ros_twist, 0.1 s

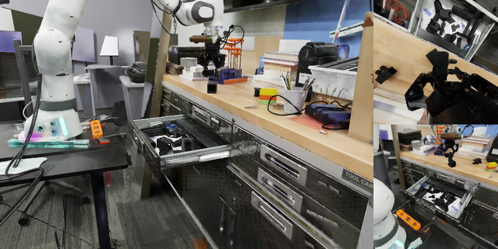R 663 99 81, -3 -2 -100, -46 89 0, 60. Camera 135 -1100 257, 30 90 -31, 95 -32 0

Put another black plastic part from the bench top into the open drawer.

twist: {linear: {x: -0.081, y: -0.089, z: 0.002}, angular: {x: -0.01, y: 0.00, z: 0.30}}
gripper: {position: 0.020}
